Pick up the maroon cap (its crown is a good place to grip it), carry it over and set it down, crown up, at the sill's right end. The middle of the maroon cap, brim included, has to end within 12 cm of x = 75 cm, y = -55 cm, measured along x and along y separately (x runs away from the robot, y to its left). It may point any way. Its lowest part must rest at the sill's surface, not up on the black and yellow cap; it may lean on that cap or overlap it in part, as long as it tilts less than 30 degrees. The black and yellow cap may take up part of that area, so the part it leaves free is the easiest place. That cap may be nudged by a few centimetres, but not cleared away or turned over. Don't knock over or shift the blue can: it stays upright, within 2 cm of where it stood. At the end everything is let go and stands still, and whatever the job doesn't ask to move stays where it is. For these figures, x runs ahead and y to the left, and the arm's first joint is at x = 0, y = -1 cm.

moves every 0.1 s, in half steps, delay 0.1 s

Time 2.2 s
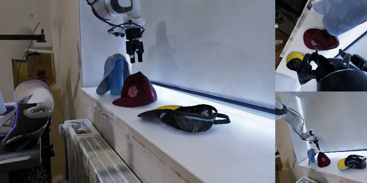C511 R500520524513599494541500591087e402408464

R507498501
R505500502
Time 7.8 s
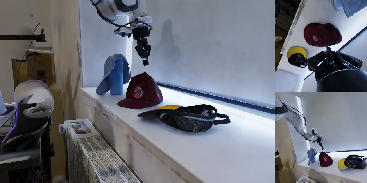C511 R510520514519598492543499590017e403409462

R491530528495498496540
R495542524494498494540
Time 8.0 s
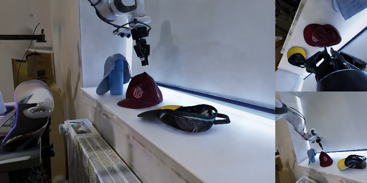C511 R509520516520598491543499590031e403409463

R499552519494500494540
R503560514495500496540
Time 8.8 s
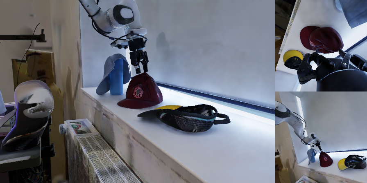C511 R507533519523597489542501591087e406413467

R509520504500500500460
R509514504500500500460
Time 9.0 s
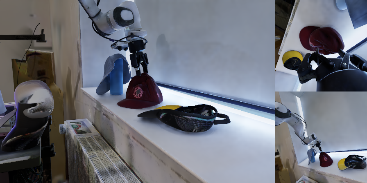C511 R507535519522597489542501591069e407413467

R509510504499500498460
R509510504499500498460
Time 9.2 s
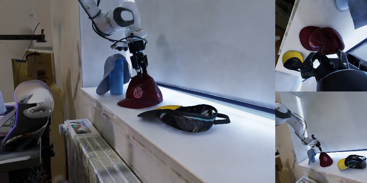C511 R507535519523597489542501591054e407413468

R509510504500500500460
R507508505500500500460
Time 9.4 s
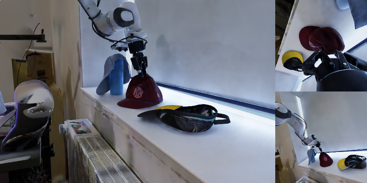C511 R508536519523597489542501591035e407414468

R508504502500500500465
R506500503500500500475
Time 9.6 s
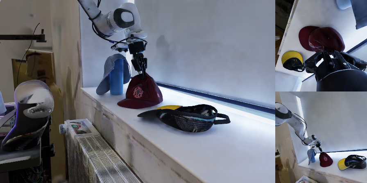C511 R508536519523597489542501591015e408414468

R505498502500500500485
R503498501500500500490
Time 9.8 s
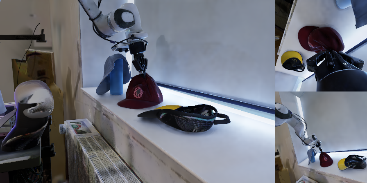C511 R509536519523597489542500591008e408414468

R500500500500500500492
R497500499500500500492
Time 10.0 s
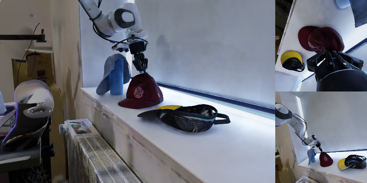C511 R509536519523597489542500591008e408414468

R497500499500500500492
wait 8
R498486497
R502472495
R502462495
R502454492
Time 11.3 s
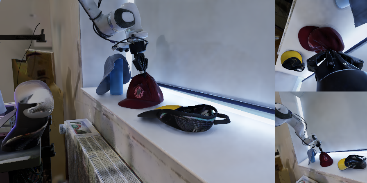C511 R509535520524596489542500591007e408414468

R500460491
R496468489
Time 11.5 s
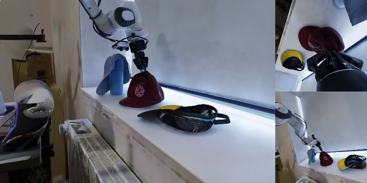C511 R510533520525596490542499591007e407413468

R496476489
R494480490
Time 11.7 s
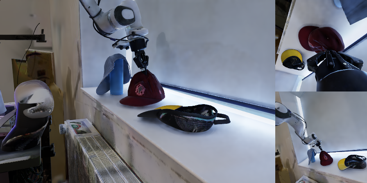C511 R510532520525596490542499591006e407413468

R494482490
R494482490
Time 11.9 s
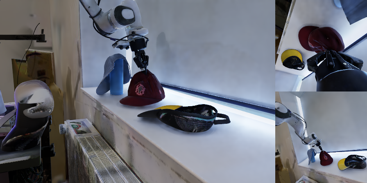C511 R510532519525596489543499590006e407413467

R495482491
R495486496
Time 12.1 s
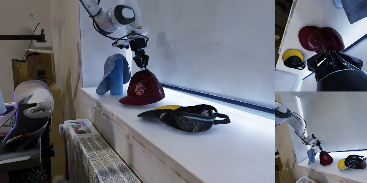C511 R510531518524596488543500590006e406412467

R496492500
R495500503
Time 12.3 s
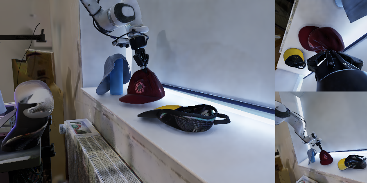C511 R510530518524596488543501591006e406412467

R496504505
R496506505
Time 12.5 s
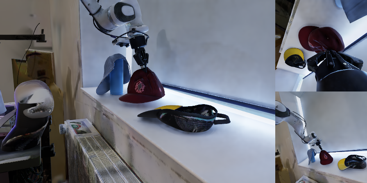C511 R510529518524596488542501591006e406412467

R497506502
R498506501
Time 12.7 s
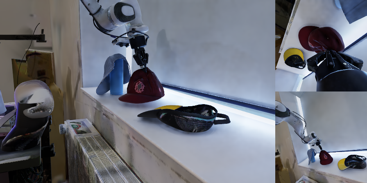C511 R509529518523597489542500591006e406412467

R500504500
R500504500
